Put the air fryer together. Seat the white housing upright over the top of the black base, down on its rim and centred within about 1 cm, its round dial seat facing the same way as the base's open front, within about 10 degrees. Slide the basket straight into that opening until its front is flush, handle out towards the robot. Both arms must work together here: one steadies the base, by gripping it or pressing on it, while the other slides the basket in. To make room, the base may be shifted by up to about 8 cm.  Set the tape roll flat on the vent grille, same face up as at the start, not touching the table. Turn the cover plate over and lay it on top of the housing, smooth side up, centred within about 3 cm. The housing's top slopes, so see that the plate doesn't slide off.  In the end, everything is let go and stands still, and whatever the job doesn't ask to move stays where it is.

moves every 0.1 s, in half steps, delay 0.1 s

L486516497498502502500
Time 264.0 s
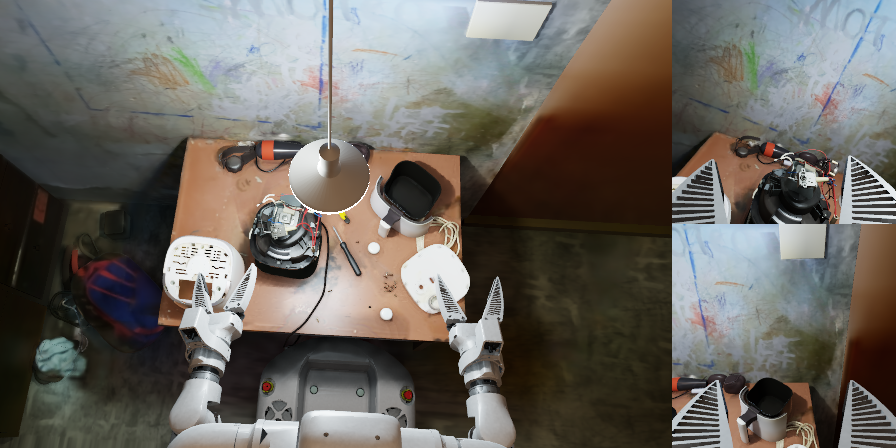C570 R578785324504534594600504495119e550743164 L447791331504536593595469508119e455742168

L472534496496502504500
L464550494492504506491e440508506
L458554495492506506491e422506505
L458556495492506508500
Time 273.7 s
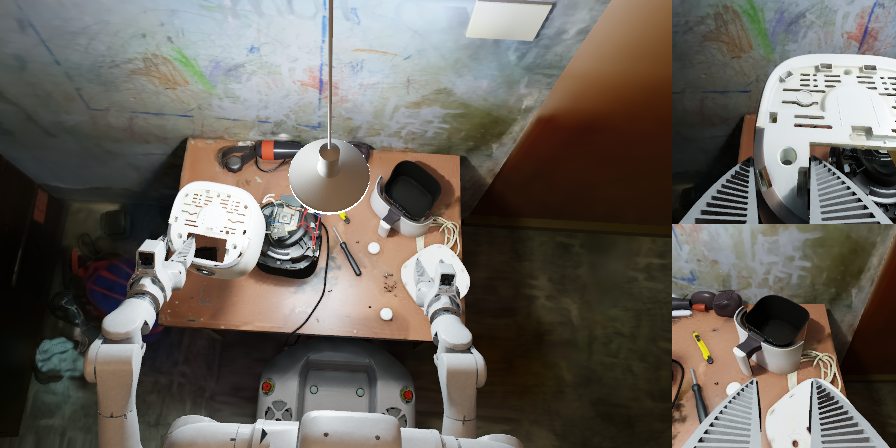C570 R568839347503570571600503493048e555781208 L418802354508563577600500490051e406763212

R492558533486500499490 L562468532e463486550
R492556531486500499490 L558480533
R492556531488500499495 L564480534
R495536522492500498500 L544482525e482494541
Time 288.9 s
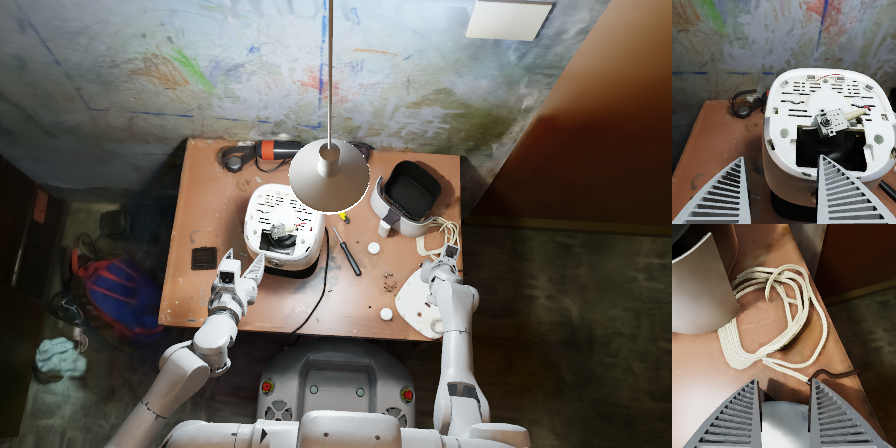C570 R585894358514590541594502465049e560783252 L452826350508563578600499491068e394752219

R488502471500466498500
R486502469500466498500
R486502471500468498500
R482502471500470498500
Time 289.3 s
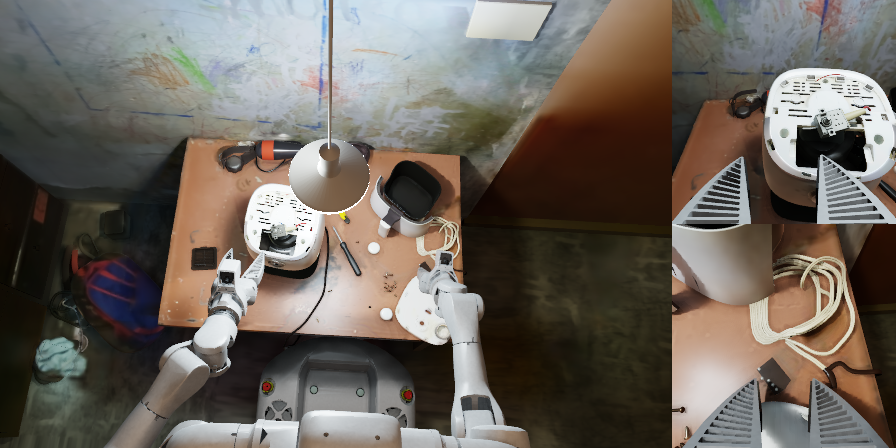C570 R579894353503590543599502488049e569785244 L452826350508563578600499491068e394752219

R480500473500472498500
R479500477500476498500
R489498489500486498500
R490498493502488498500
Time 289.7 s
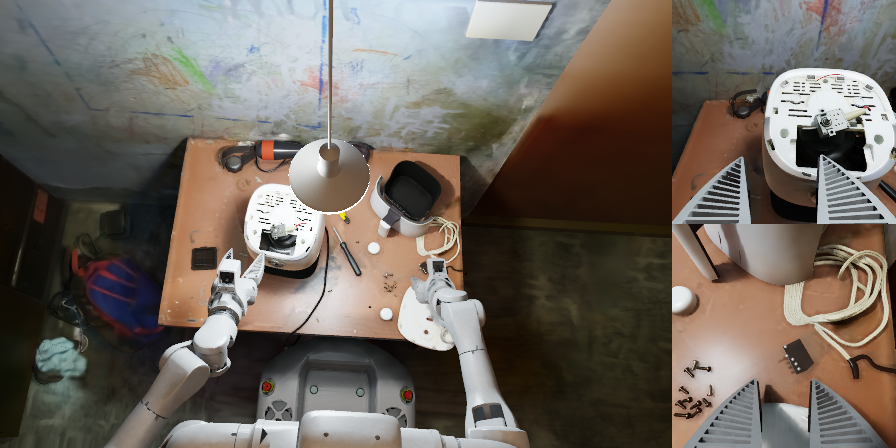C570 R574895348496590543600502506049e575785239 L452826350508563578600499491068e394752219

R486498493502488498500
R486498493500490500500
R494496500
R496496500502494500500
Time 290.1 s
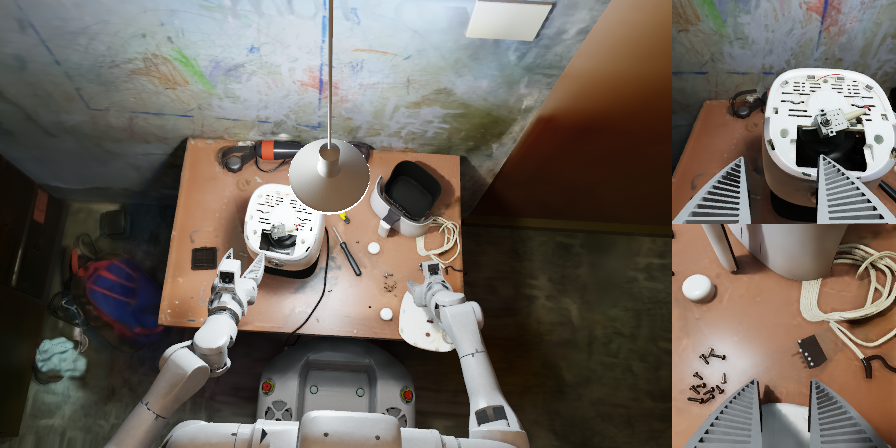C570 R571895346493590542599501513049e578785237 L452826350508563578600499491068e394752219

R492496498502494500500
R494498498502494500500
R492498498502494500500
R494496500502494500500
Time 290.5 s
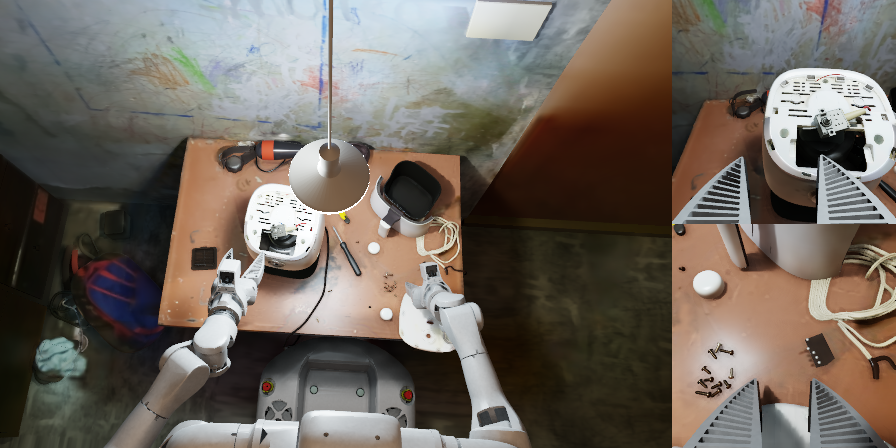C570 R569895345491590542598501517049e579785236 L452826350508563578600499491068e394752219

R492496500502494500500
R496496502
R500498504
R502498506
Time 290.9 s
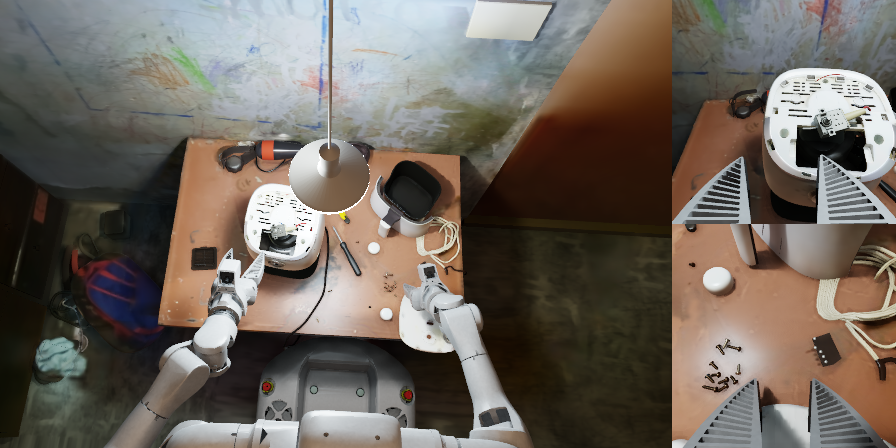C570 R568895344490590542598501520049e580785236 L452826350508563578600499491068e394752219

R502498506
R502498506
R502498506
R502498504
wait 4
R500484502
R500468504
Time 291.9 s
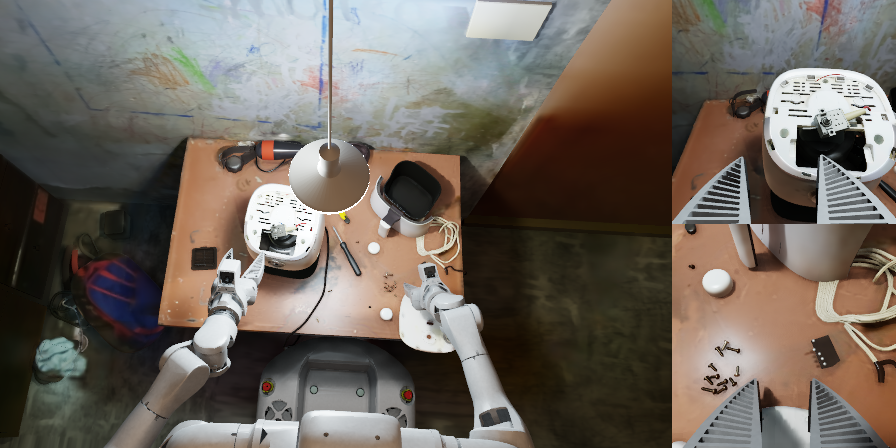C570 R568894345490590542598501521049e580785236 L452826350508563578600499491068e394752219

R495452512502506500500
R485444519504514500500
R462452528508522502509
R446464535512530501509
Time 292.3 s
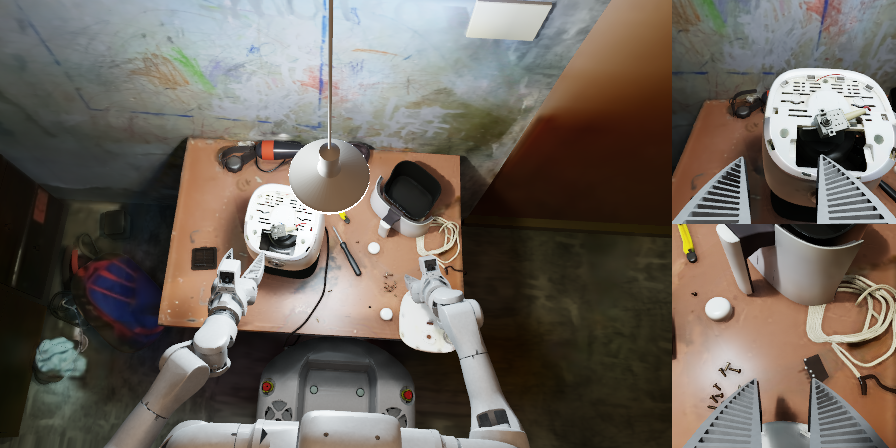C570 R567884349494588546599499515051e576785235 L452826350508563578600499491068e394752219

R455480523508522502505
R458478529510522501508
R462470540514530499507
R462478528512524501500
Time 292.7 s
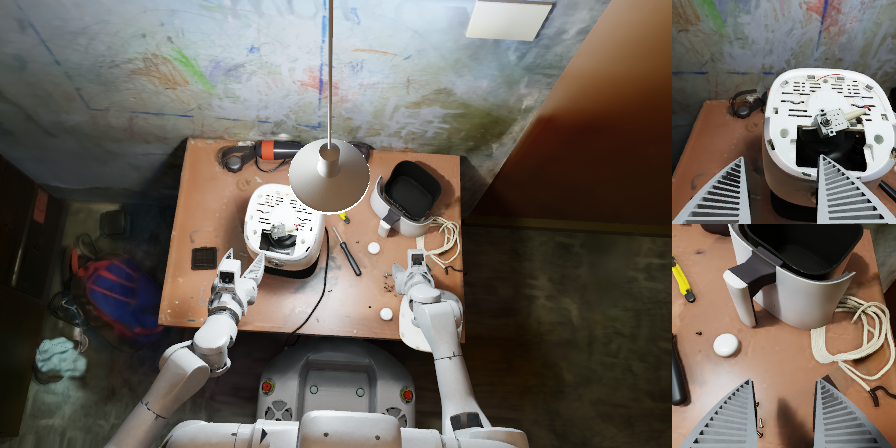C570 R559879356503585553600498498061e562786235 L452826350508563578600499491068e394752219

R459482526510524503507
R460478534512530499507
R459480526510522501505
R456476531512522501508
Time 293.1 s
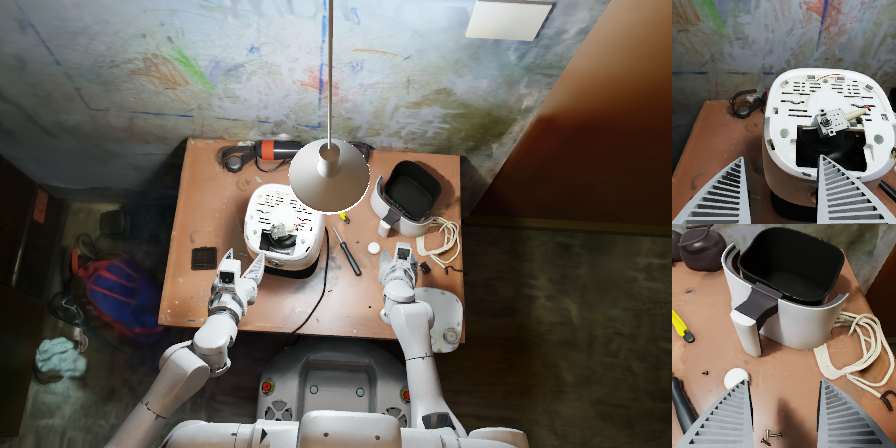C570 R552874363513580559598498480068e547783235 L452826350508563578600499491068e394752219

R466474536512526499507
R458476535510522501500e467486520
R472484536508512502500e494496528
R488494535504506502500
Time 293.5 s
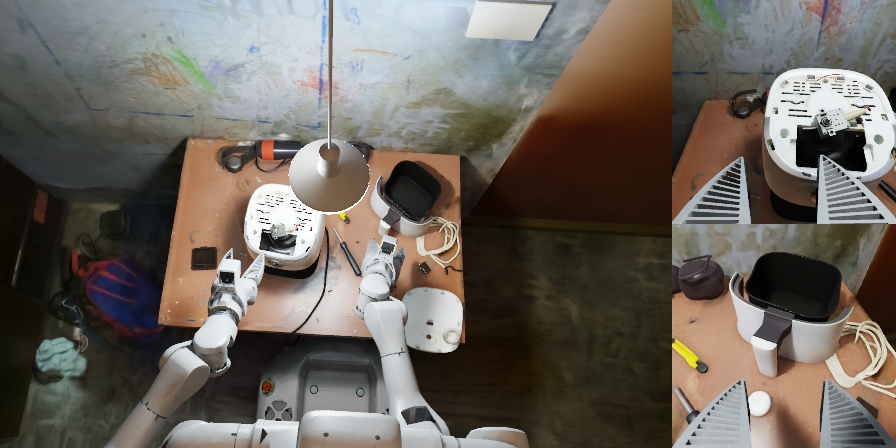C570 R545870369522575562594500466074e539780238 L452826350508563578600499491068e394752219

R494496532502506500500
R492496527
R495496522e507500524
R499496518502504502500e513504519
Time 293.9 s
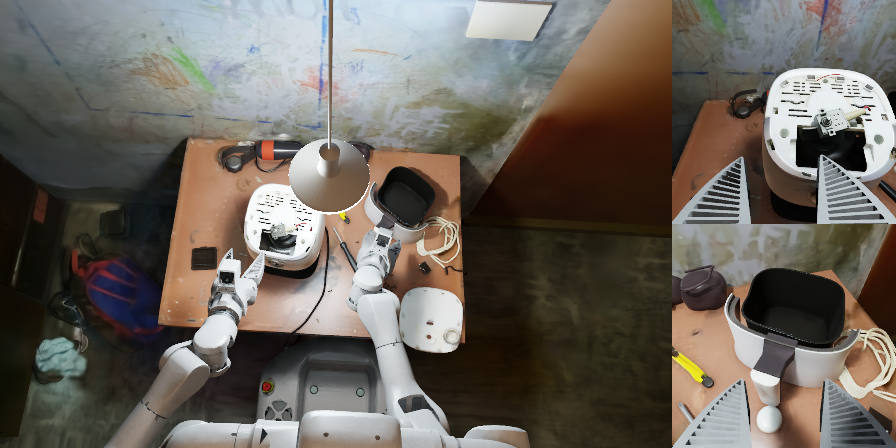C570 R543870374524574562593501463074e538779243 L452826350508563578600499491068e394752219

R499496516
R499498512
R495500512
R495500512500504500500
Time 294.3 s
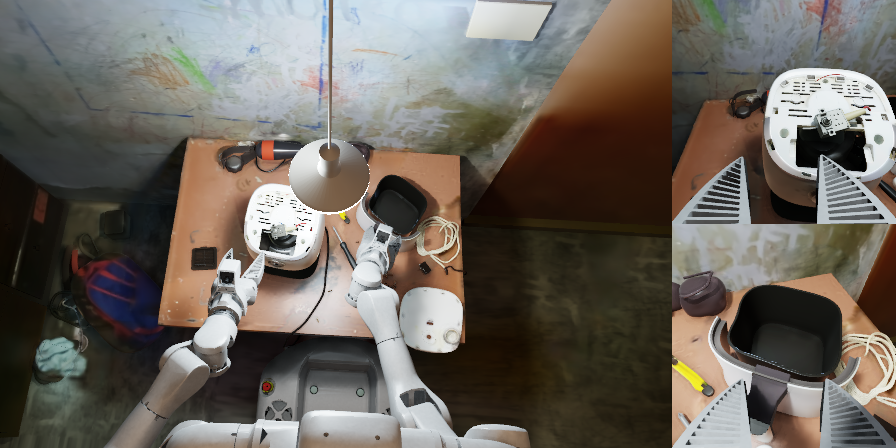C570 R543870377525574563593501462074e539779246 L452826350508563578600499491068e394752219

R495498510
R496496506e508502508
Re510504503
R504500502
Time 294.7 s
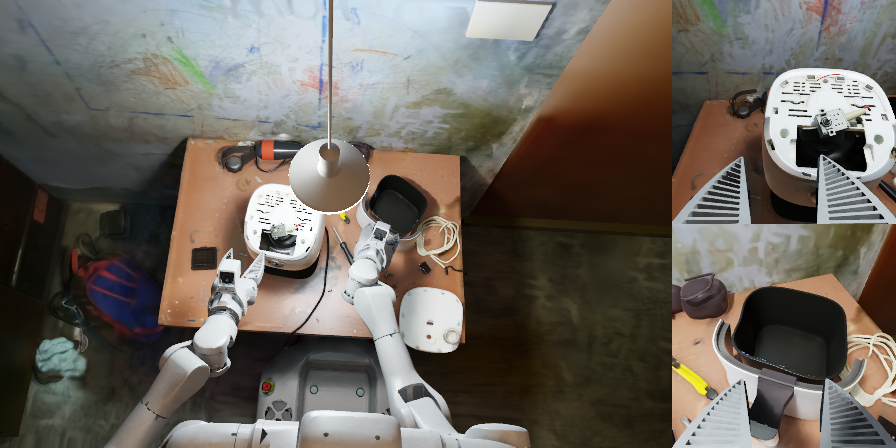C570 R542869379526574563592501461074e539779248 L452826350508563578600499491068e394752219

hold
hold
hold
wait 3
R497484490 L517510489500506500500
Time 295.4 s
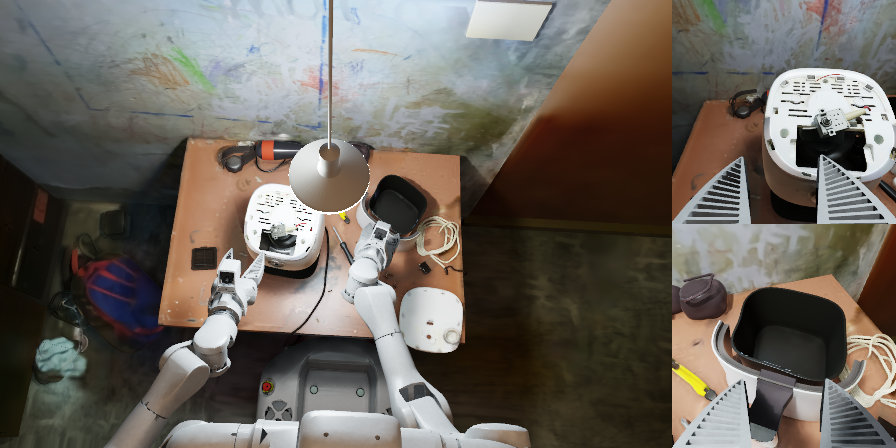C570 R542869379526574563592501461074e540779248 L452826350508563578600499491068e394752219

R493468480 L537520478498510502500
R492466466500496500500 L550528467498514500500
R492468460498492502500 L554528469498514500500
R500470458498490500500 L558532464498516500500
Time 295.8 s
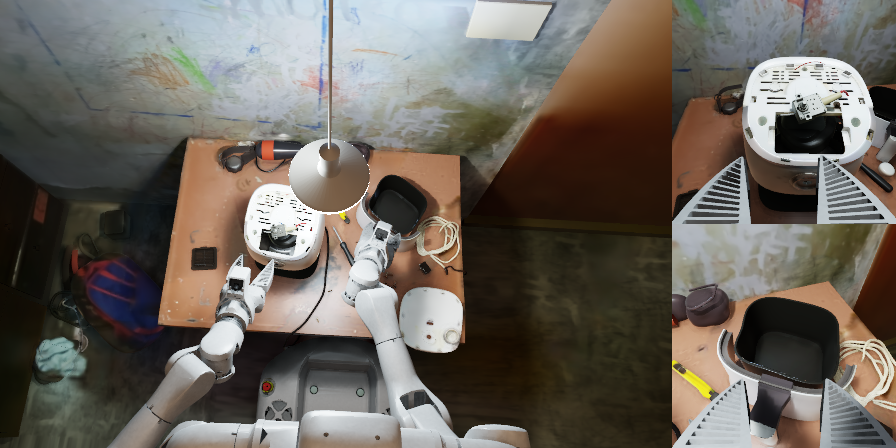C570 R542862376525573564592502461074e540780243 L460830345513564576599500483068e394751219

R498482472498494498500 L535518480498510502500
R514496471498486498486 L533518482498510502500
R528498468500478500486 L549526477498514500500
R544502461500476500493 L559530474498516500500
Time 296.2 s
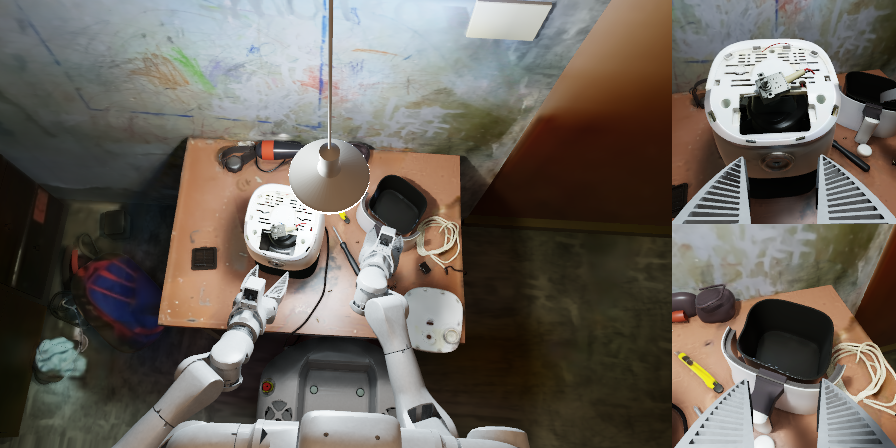C570 R544858372520573566595502468063e545782237 L469835339519565573597500475068e394752221

R550504459500474498487 L557530485500514502500e513524515
R554504459500470498486 L560532492500516502500e517530521
R552506461500472498493 L556530497498514500500
R552506461500474496487e584498457 L554530507498514500500
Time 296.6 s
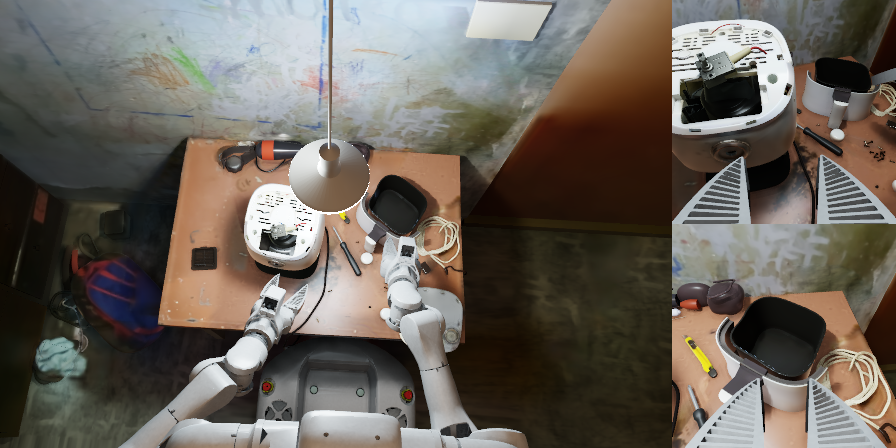C570 R554857366508572569599503486044e561785228 L481842334527567570593500464068e396756224

R550506459500472498486e586492457 L557532517500514500500
R550506459500474498493 L553530521500512502500
R550506461500474496487 L552528529500512502506
R546502463500472498487 L556528537502512500506
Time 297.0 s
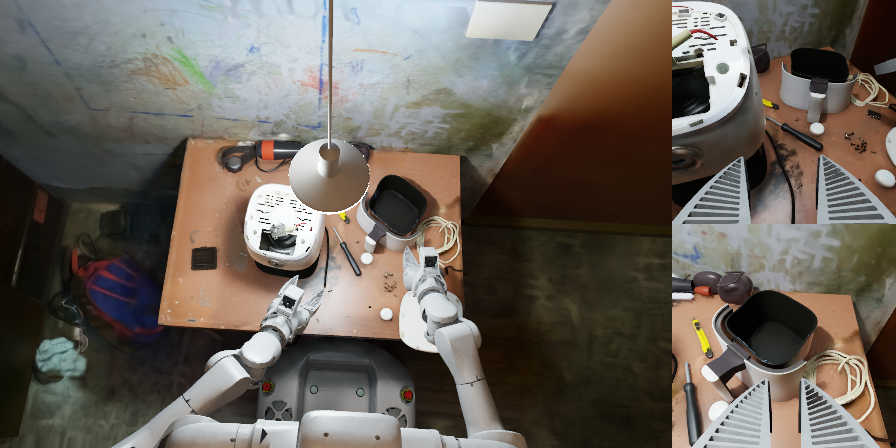C570 R563857360496571570600502503025e578784221 L493849335533568565589499455069e400762232

R550502463500472498493 L557530543502512500500
R530504472500484498500 L534516532502506500500
R528506472500484498486 L532514534502506500500
R532504468500478500486 L548526531500510502500
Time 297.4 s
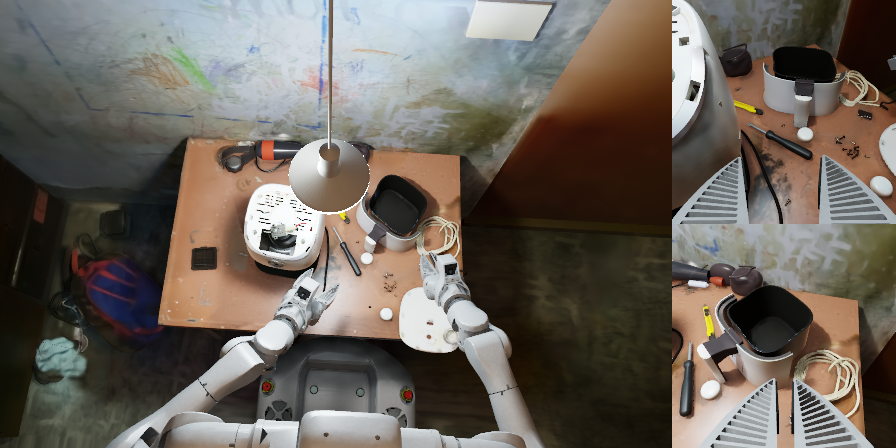C570 R571856355486570570598501518008e593779216 L502855340538568563586500449072e405768240

R548504463500474498500 L557532541500512502500
R530508470498484500500 L536516534500508500500
R513510481498494500500 L534516536500508500506
R497508488 L546526535500510500506
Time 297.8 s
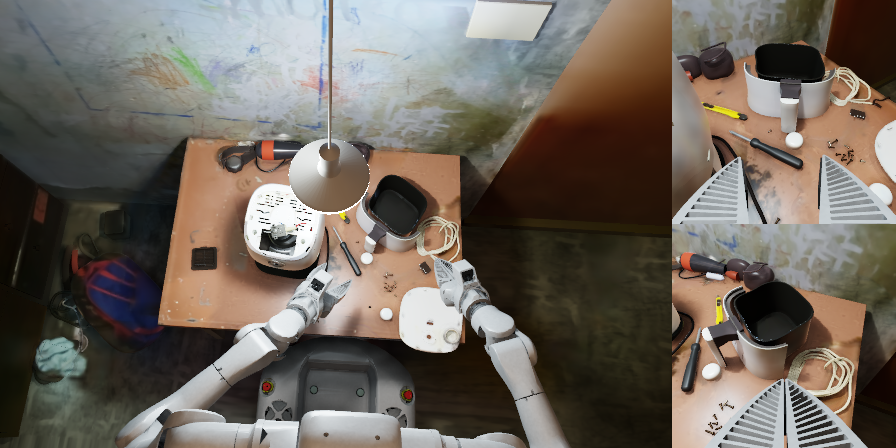C570 R578856351478570568595501530000e602774214 L511860345541569560582500443073e411772248

R498506492 L555530545500510500500e547522549
R498506492 L536512534e534516530
R498504494 L534510538502504500500
R498504494 L541520546
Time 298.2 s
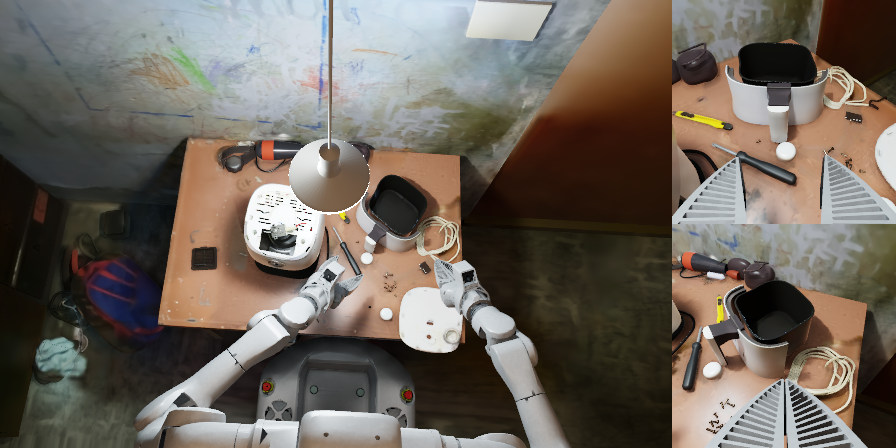C570 R578856351477570568595501530000e602774213 L519866351544569557579500439077e418775256

R498504494 L543518558500504500500
R498502496 L533506542
L522502541
L522504537
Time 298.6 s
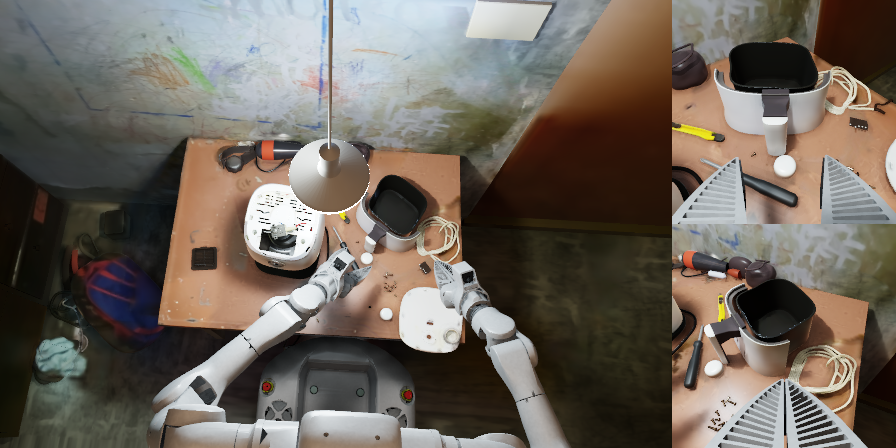C570 R578857350477570568595502531000e602773213 L525869358545570556578500437077e424776264

L522502537
L520502529
L515502523
L513500519
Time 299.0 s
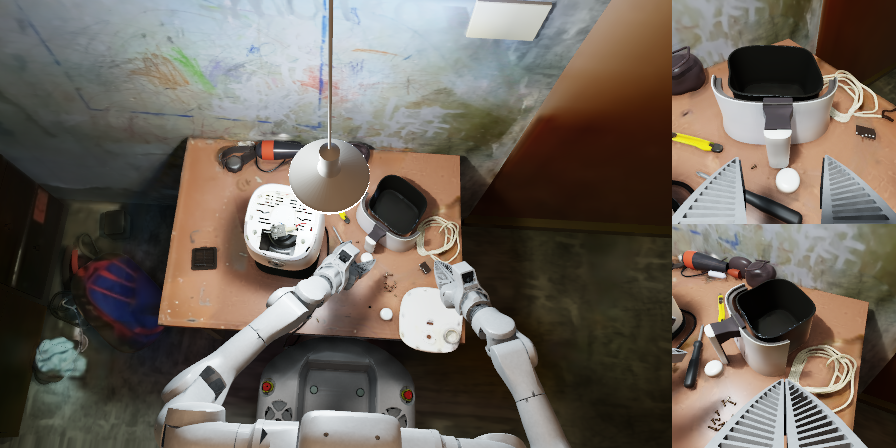C570 R578857350477570568595502531000e602773213 L528871364545570556578500437077e429776268

L511498517
L511500515
L509500514
L509500512
